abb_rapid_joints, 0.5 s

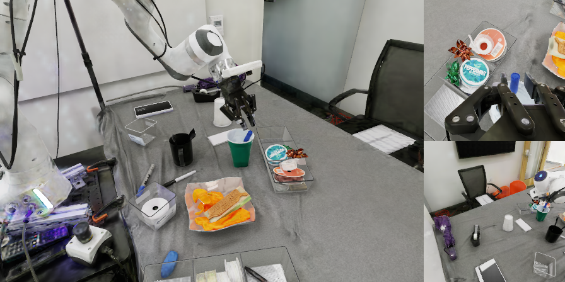R joints 3 28 -4 -109 -54 130 -62, 643 -131 177, 11 -65 -75, -99 -16 0, 30. Camera 242 -737 606, 33 76 -56, 90 -44 -6
MoveAbsJ [2.8,28.1,-3.6,-108.6,-53.7,129.9,-62.4], vmax, fine, tool0;
g_MoveTo 30.0;

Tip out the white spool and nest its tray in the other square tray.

MoveAbsJ [-10.5,21.8,0.9,-111.0,-16.9,122.0,-83.6], vmax, fine, tool0;
g_MoveTo 29.6;
